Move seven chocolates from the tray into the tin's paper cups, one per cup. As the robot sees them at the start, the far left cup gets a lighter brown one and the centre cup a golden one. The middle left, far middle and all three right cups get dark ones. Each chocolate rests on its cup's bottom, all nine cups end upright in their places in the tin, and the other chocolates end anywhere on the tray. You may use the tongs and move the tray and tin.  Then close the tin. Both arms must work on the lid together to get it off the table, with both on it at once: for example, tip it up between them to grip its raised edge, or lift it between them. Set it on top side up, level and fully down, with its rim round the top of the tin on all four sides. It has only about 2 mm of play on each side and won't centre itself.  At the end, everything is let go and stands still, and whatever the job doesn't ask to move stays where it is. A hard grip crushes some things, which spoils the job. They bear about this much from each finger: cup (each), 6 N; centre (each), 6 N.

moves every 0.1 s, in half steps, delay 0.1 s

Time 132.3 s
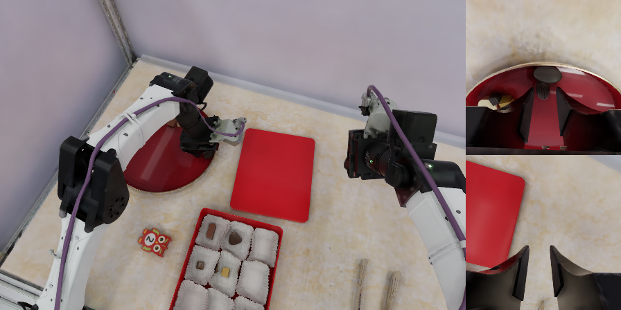C563 R567659323495577564600499508032 L474689346532595494483500401034

hold
L498502500498500500466
L498502500498500500466
L498502500498500500477
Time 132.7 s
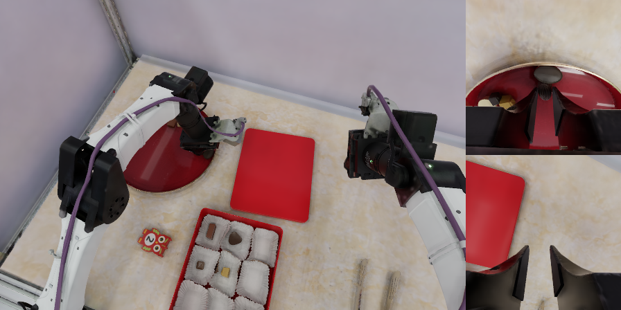C563 R567659323495577564600499508032 L474689346532595494483500401020

L500502500498500500480
L500502502500500500480
L500504502500500500480
L498508498
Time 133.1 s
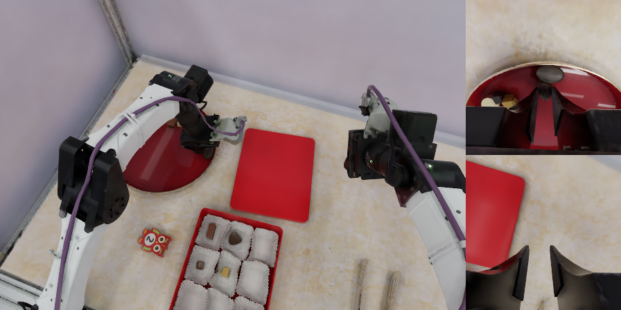C563 R567659323495577564600499508032 L474689347532594495483501401020

L498508498
L498478498500500500490
L498450498500500498490
L507420483503500496490
L513400466501500494490
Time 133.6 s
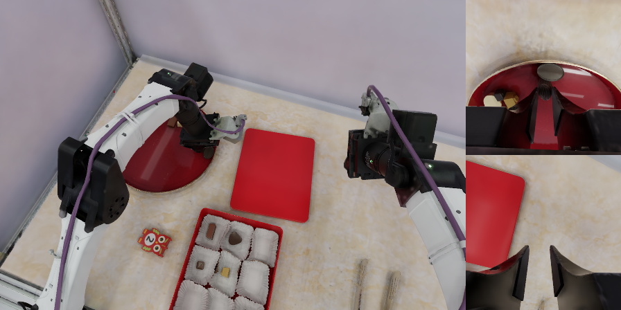C563 R567659323495577564600499508032 L475684348533594496483502402021

L520408436497498493490
L531408418495498493490
L538420407495500491490
L533444426495500493490
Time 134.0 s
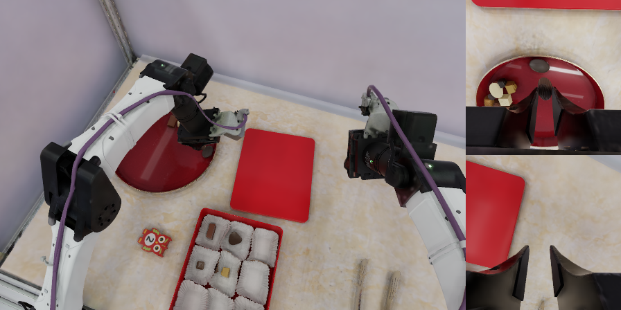C563 R567659323495577564600499508032 L477672339534594497483503401021

L533466426493498493490
L534478424493496491490
L538484411491496491490
L541476431498498488490
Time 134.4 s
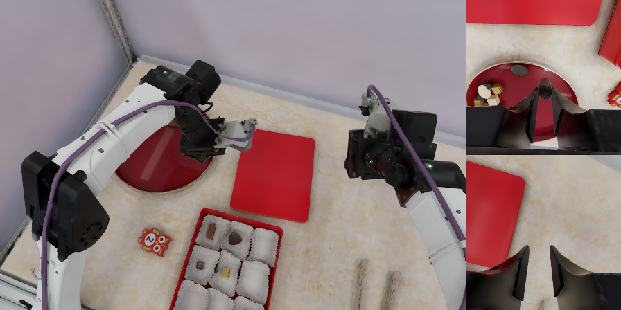C563 R567659323495577564600499508032 L479670327532594492484497401021

L550472437502498484490
L548480434502498484490
L546492420500498486490
L544490436500498486490
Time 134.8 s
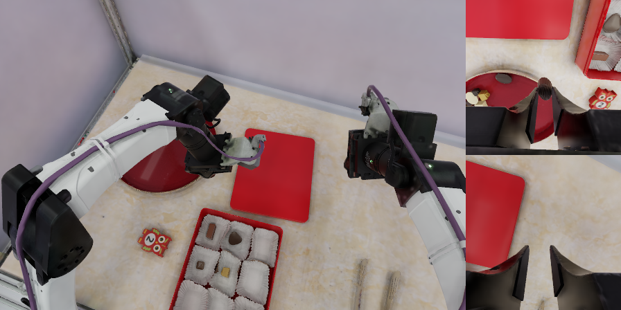C563 R567659323495577564600499508032 L484668316535593491483497401021

L548488436502498484490
L548488436502496484490
L548494422500496484490
L544490436500498486490
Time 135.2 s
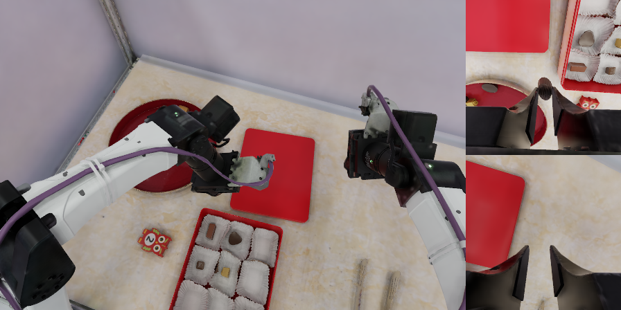C563 R567659323495577564600499508032 L489667304537592491483497401021

L546490438502496486490
L546492438502496486490
L546496422500496486490
L540494435502496488490
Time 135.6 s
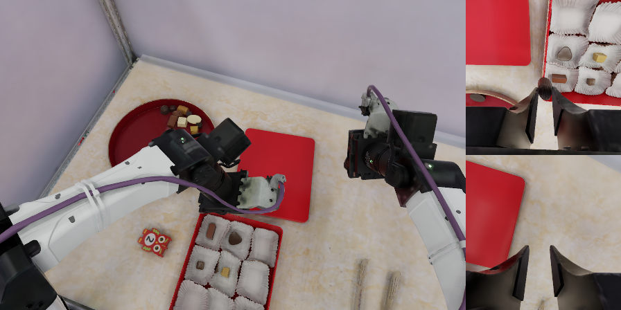C563 R567659323495577564600499508032 L494667293540591490483497402021

L542492440502496486490
L541492442504494486490
L543496428504494488490
L537496441503494490490
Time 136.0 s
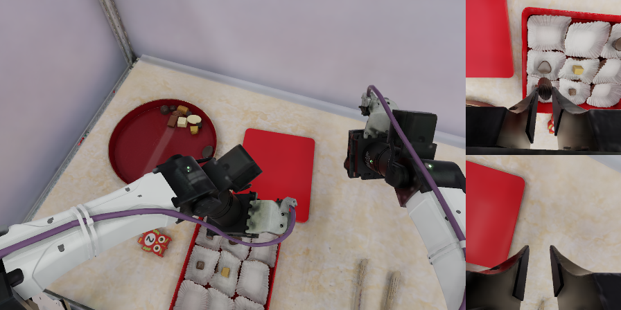C563 R567659323495577564600499508032 L499667282543590489482497402021

L539494441504494488490
L537496445504492488490
L540498433504492488490
L537496443503494490490
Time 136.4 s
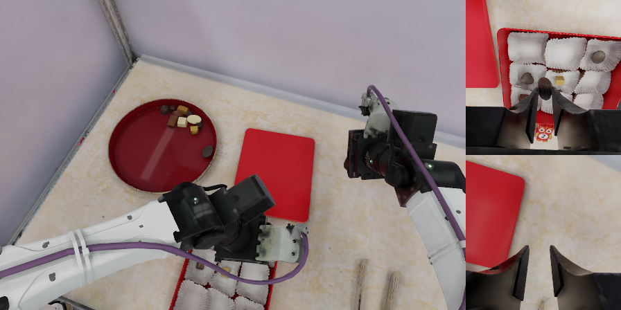C563 R567659323495577564600499508032 L503667271544589489482497402021

L535518453504494488490
L529542466504492488490
L524546477504492488490
L524552487506494489490
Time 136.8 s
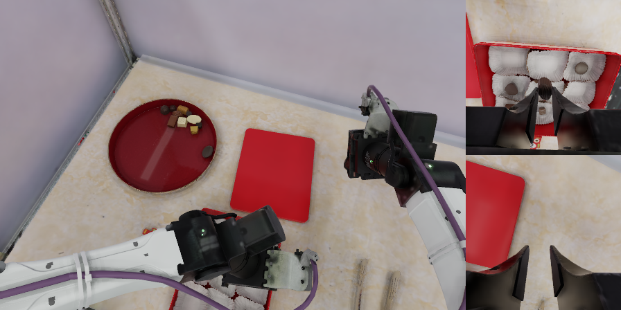C563 R567659323495577564600499508032 L505672262545589488483496402020

L528548500506494487490
L525540508506494487490
L521544507505496491490
L521546505505498493490
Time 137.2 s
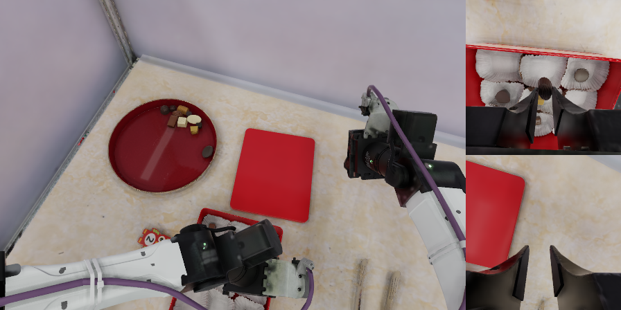C563 R567659323495577564600499508032 L507677262548587490485497401020

L518550503505498495490
L514546502
L512542502
L512536502
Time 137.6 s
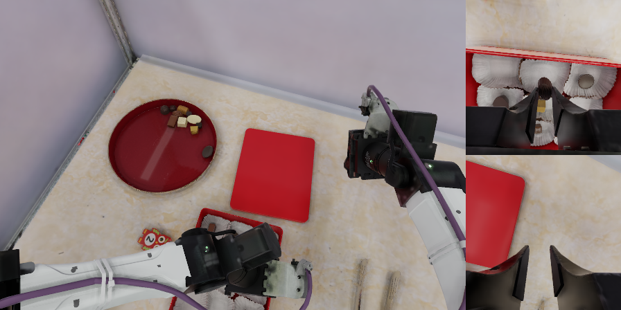C563 R567659323495577564600499508032 L508681262549587491485498401020

L510538501
L508542499
L508542499
L508542499
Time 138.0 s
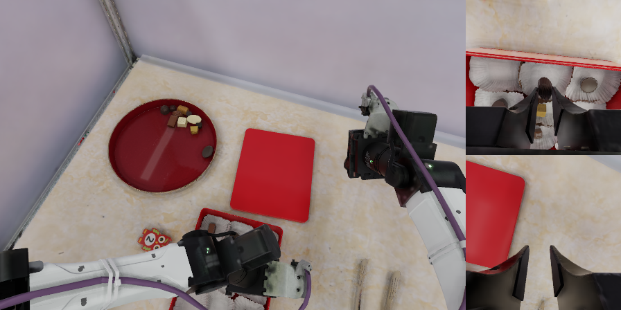C563 R567659323495577564600499508032 L508683262550586491485499401020

L506536499
L506530499
L506524501
L506522499
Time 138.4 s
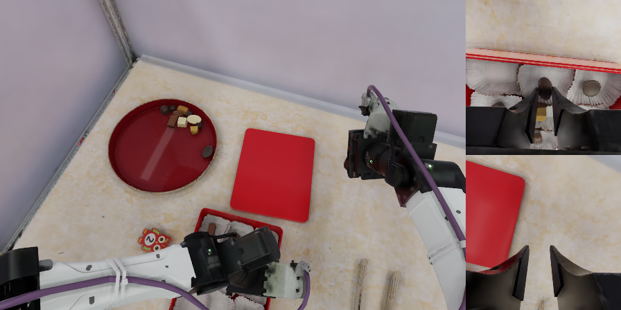C563 R567659323495577564600499508032 L509685262550586491485499401020

L504522499
L504522499
L502520498
L502512500
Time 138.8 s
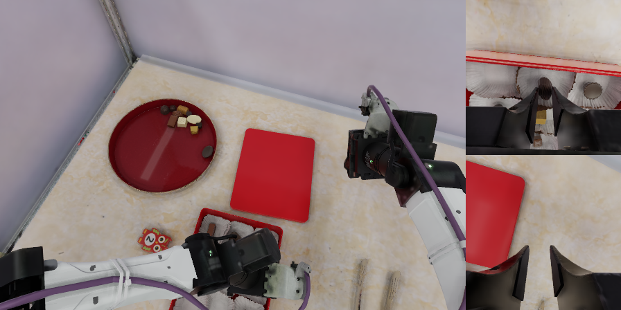C563 R567659323495577564600499508032 L509687262550586492485499401020

L504504503
L504498503
hold
hold
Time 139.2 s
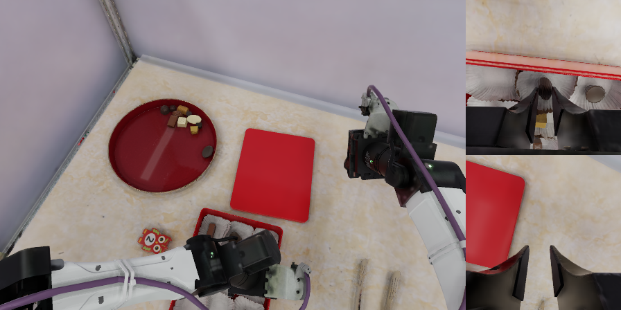C563 R567659323495577564600499508032 L509688262551586493485500401020

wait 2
L498500500498500500514
L498500500498500500509
L498500500498500500508
hold
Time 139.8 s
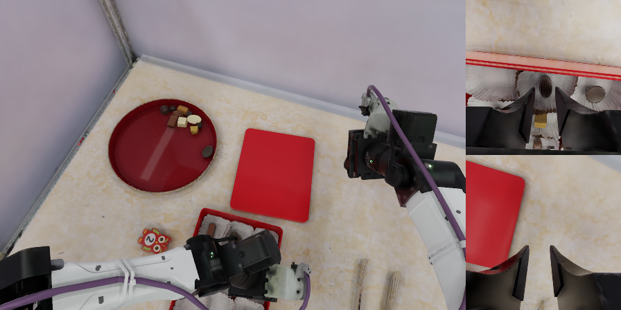C563 R567659323495577564600499508032 L509688262551586493485500401029

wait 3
L498472498
L501444496
L501410496
L506374499
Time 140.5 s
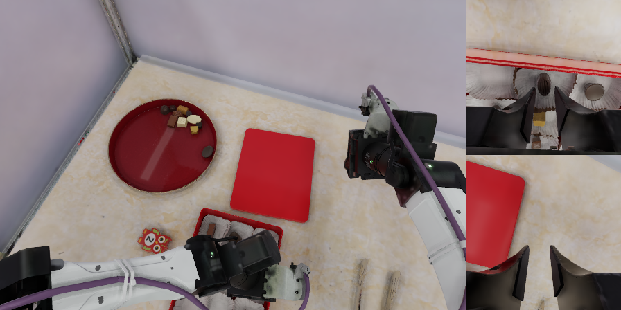C563 R567659323495577564600499508032 L508687262548587492485498401029

L491362531501494494500
L469370558501486496500
L440414592500476500500
L420448615499470504500
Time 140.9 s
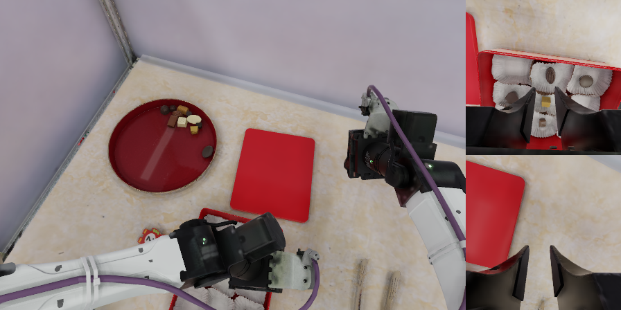C563 R567659323495577564600499508032 L508670269552585496493500400029

L417470623500470502500
L421474622500472500500
L429472623503474496500
L433468623503476494500
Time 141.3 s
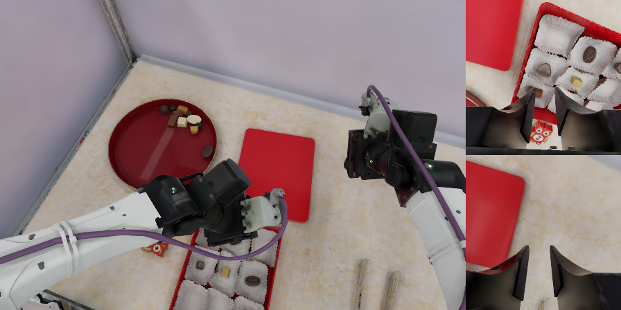C563 R567659323495577564600499508032 L494670290549587506515498401029

L438468626505476495500
L440474628505476495500
L438486626502476498500
L435494624500476500500
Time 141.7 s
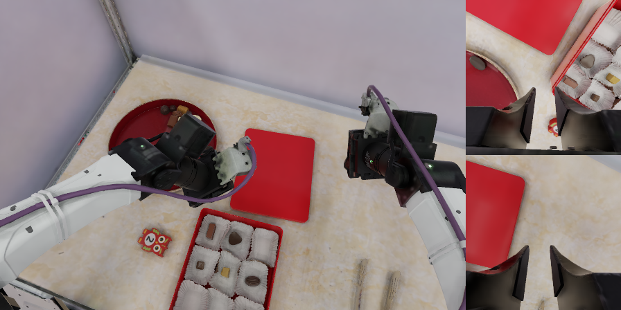C563 R567659323495577564600499508032 L483667312549586517533500406029

L434492626500474500500
L434488626500474498500
L436486626500474498500
L434486626500474498500
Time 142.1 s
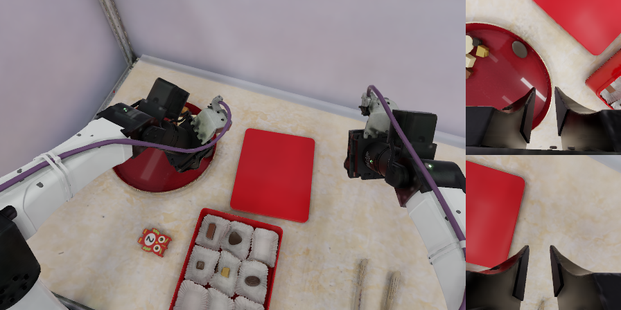C563 R567659323495577564600499508032 L471667333545586526550500413029

L434488626500472500500
L433490621498470500500
L431494621496470499500
L429498621496466499500
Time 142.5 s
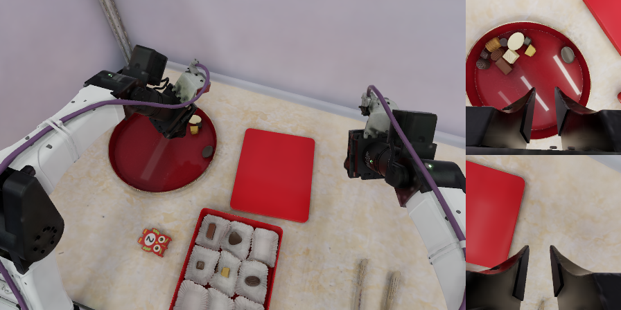C563 R567659323495577564600499508032 L462666353542585533561501421029

L428518615494466501500
L427538606494466501500
L434564589493470503500
L440580574493472503500
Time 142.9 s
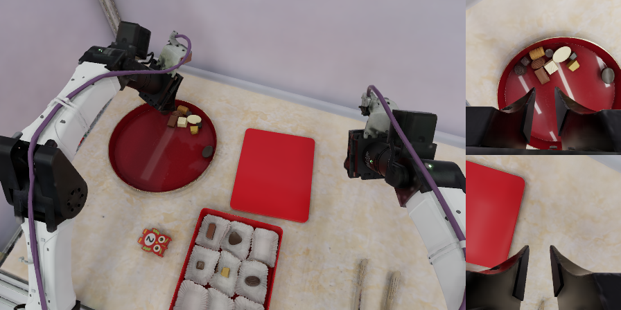C563 R567659323495577564600499508032 L451671376537584541575500433029

L459556542493480505500
L477522521497488504500
L491490509501494504500
L493474505504496503500
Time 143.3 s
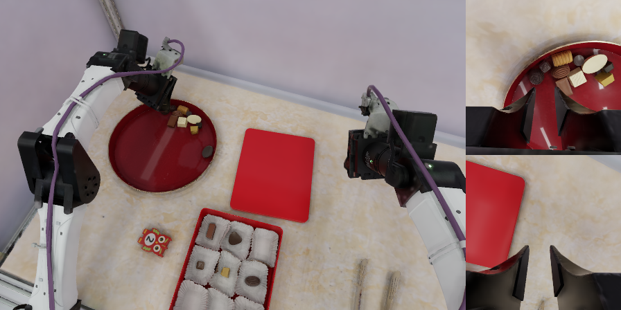C563 R567659323495577564600499508032 L447682380533586539579497439029

L495472505506498503500
L495474505
L495478503
L497480504
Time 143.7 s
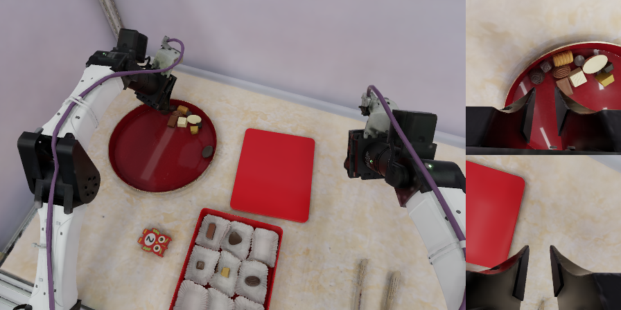C563 R567659323495577564600499508032 L446681380532586540580498440029

L497482504
L498486500
L500488500
L500490500
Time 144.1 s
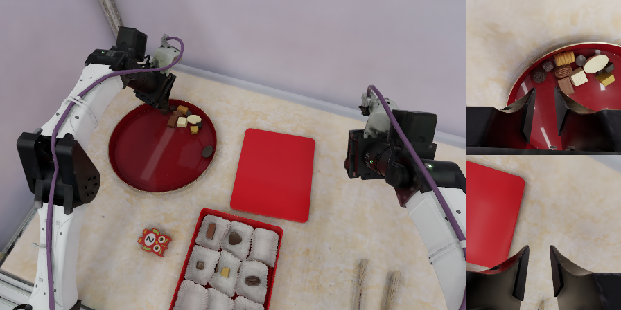C563 R567659323495577564600499508032 L446680381531586541580499440029

L500490500
L500490500
L502490500
L502492500
L500494500
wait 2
